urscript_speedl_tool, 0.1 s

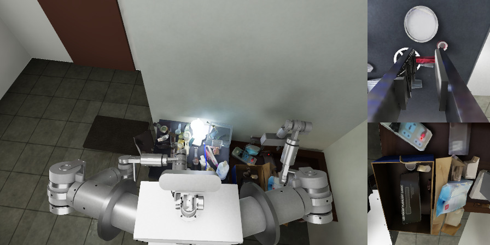R 559 1266 568, 1 100 -2, 100 -1 -4, 96. L 3 1422 480, 6 100 2, -1 2 -100, 17. Camera 1486, 0 86 52, 100 0 0

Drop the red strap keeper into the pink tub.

speedl(in_tool([0.000, 0.000, 0.000, 0.00, 0.00, 0.00]), a=5) # right
rq_move(0) # right
speedl(in_tool([0.139, 0.029, -0.097, 0.07, 0.23, -0.64]), a=5) # left
rq_move(224) # left
